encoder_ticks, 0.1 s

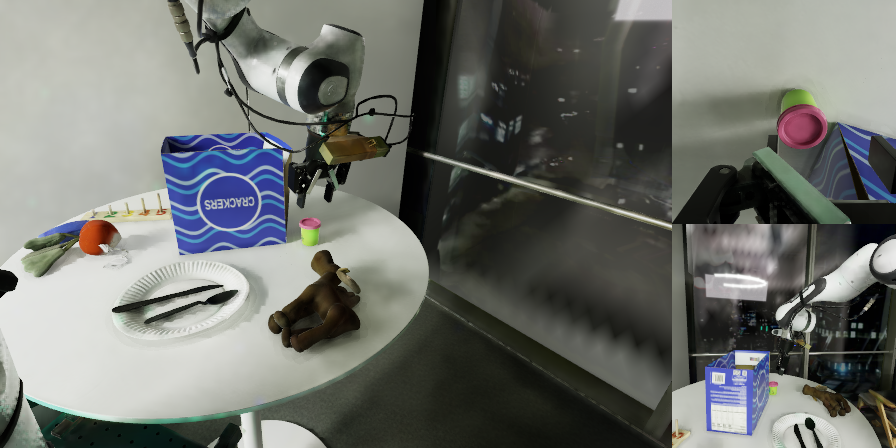R joints -15 14 10 -111 12 129 -73, 627 -27 121, 9 21 -97, -86 50 2, 68. Camera -57 -361 435, 83 34 -44, 40 -92 4
1875,2211,2157,784,2184,3521,1218,68

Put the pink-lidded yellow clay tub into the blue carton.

1872,2220,2159,790,2204,3543,1198,68
